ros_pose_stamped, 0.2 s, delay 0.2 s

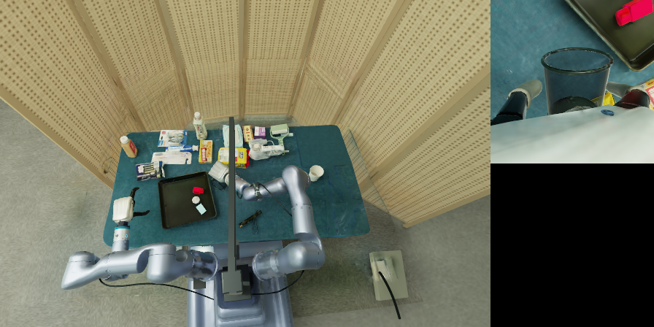R 426 74 154, 8 -8 -99, 57 82 -2, 80, tips 1 80 140, -6 149 146, -16 79 90, -33 76 77, -52 81 74. L 300 440 214, 63 -48 -61, 78 37 51, 103, tips 3 53 158, 8 145 159, 23 70 97, 37 78 83, 50 83 70. Camera -106 -13 1333, 47 -3 -88, -3 -100 2
right_pose: {position: {x: 0.4263, y: 0.0743, z: 0.1536}, orientation: {x: 0.296, y: 0.954, z: -0.025, w: 0.050}}
right_gripper: {position: 0.0803}
right_thumb: {thumb_x: 0.0007, thumb_y: 0.0797, thumb_z: 0.1401}
right_index: {index_x: -0.0062, index_y: 0.1490, index_z: 0.1464}
right_middle: {middle_x: -0.0162, middle_y: 0.0789, middle_z: 0.0902}
right_ring: {ring_x: -0.0327, ring_y: 0.0763, ring_z: 0.0772}
right_little: {little_x: -0.0524, little_y: 0.0813, little_z: 0.0735}
left_pose: {position: {x: 0.2997, y: 0.4395, z: 0.2138}, orientation: {x: 0.559, y: 0.702, z: 0.011, w: 0.440}}
left_gripper: {position: 0.1030}
left_thumb: {thumb_x: 0.0034, thumb_y: 0.0530, thumb_z: 0.1575}
left_index: {index_x: 0.0082, index_y: 0.1452, index_z: 0.1594}
left_middle: {middle_x: 0.0227, middle_y: 0.0697, middle_z: 0.0966}
left_ring: {ring_x: 0.0366, ring_y: 0.0784, ring_z: 0.0833}
left_little: {little_x: 0.0499, little_y: 0.0827, little_z: 0.0699}

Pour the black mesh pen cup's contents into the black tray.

right_pose: {position: {x: 0.4321, y: 0.0206, z: 0.1612}, orientation: {x: 0.415, y: 0.909, z: 0.009, w: -0.038}}
right_gripper: {position: 0.0343}
right_thumb: {thumb_x: 0.0008, thumb_y: 0.0790, thumb_z: 0.1407}
right_index: {index_x: -0.0062, index_y: 0.1485, index_z: 0.1465}
